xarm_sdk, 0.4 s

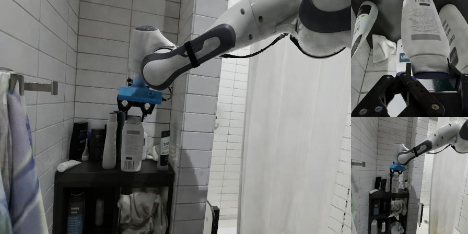R 723 257 213, 53 -16 -83, 34 94 4, 56. Camera -13 529 289, 84 -53 -7, -52 -85 9
arm.set_servo_cartesian([723.2, 257.5, 212.7, 177.1, 33.6, 158.2])
arm.set_gripper_position(559)

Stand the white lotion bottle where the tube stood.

arm.set_servo_cartesian([726.8, 257.9, 211.7, 177.0, 33.7, 158.1])
arm.set_gripper_position(160)
